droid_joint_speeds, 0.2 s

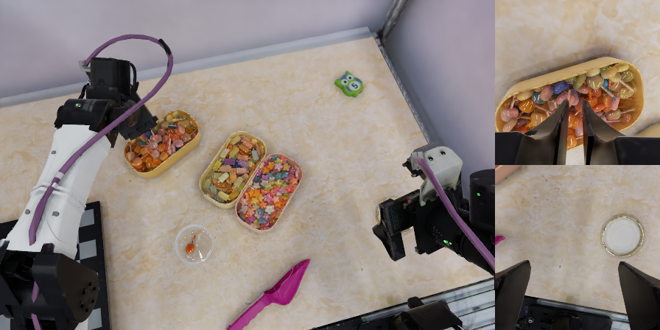R joints 0 47 57 -61 -6 -8, 203 -292 199, 62 11 -78, 18 -98 0, 86. L joints -17 138 130 -48 -7 -34, 559 131 91, 56 -6 -83, 25 -94 23, 12. Camera 152 0 740, 36 -10 -93, -24 -97 1

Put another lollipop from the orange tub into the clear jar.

[0.00, 0.00, 0.00, 0.00, 0.00, 0.00, 0.00, 0.00, -0.02, -0.06, 0.05, 0.00, -0.01, 0.86]
